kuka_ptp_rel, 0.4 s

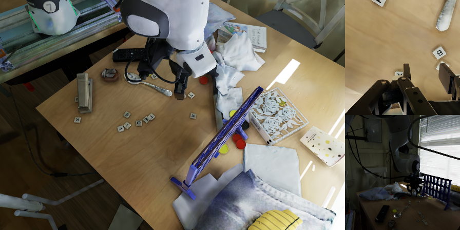R joints -11 29 29 -121 -27 146 -6, 551 190 90, 3 0 -100, -70 72 -2, 42. Camera 844 -68 676, -37 28 -89, 58 81 2

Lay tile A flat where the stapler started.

PTP_REL {A1 1.60, A2 3.66, A3 -1.08, A4 6.29, A5 -0.29, A6 -2.84, A7 0.32}
GRIP(42.7)
